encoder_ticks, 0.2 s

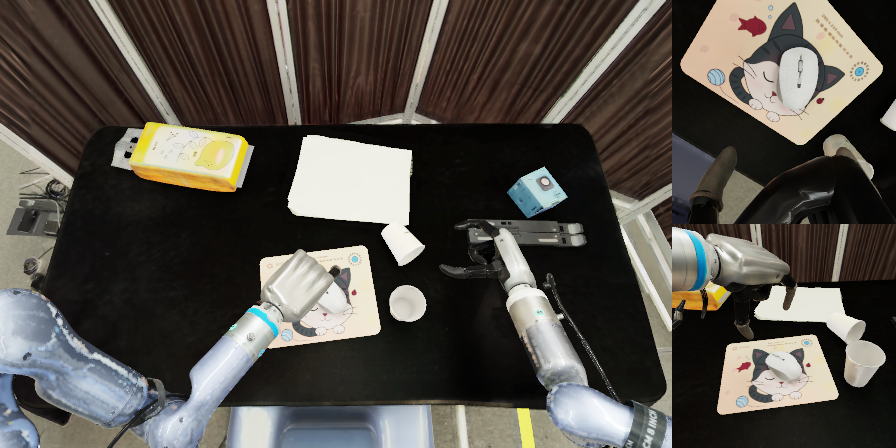R joints 34 -61 23 -120 -21 57 6, 434 -222 219, 38 89 -25, 90 -42 -14, 82, tips -21 77 134, -33 145 142, -31 77 86, -48 80 77, -59 83 58. L joints -84 -78 3 -125 26 78 54, 356 31 177, -5 -21 -98, 75 -65 10, 80, tips 11 82 130, 26 152 141, 27 84 83, 38 88 64, 54 84 56. Camera 223 -20 854, 37 2 -93, 2 -100 -1
2433,1353,2306,685,1808,2693,2112,82,-21,77,134,-33,145,142,-31,77,86,-48,80,77,-59,83,58,1097,1156,2082,626,2340,2938,2667,80,11,82,130,26,152,141,27,84,83,38,88,64,54,84,56

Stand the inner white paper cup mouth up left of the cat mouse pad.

2471,1345,2302,683,1881,2720,2089,89,-21,77,134,-33,144,142,-31,77,86,-48,80,77,-59,83,58,1139,1181,2112,611,2400,2945,2651,87,11,82,130,26,151,141,27,84,83,38,88,64,54,84,56
